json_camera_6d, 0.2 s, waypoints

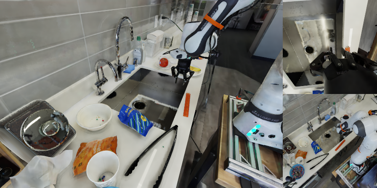R 244 -74 871, -3 81 59, 85 33 -40, 42. Camera 677, 6 -80 -60
{"arm": {"position": [0.244, -0.074, 0.871], "rotation": [0.521, -0.489, 0.700, 0.853, 0.330, -0.405], "gripper": 0.042}}

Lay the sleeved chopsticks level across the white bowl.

{"arm": {"position": [0.250, -0.051, 0.838], "rotation": [0.462, -0.511, 0.725, 0.885, 0.318, -0.340], "gripper": 0.043}}
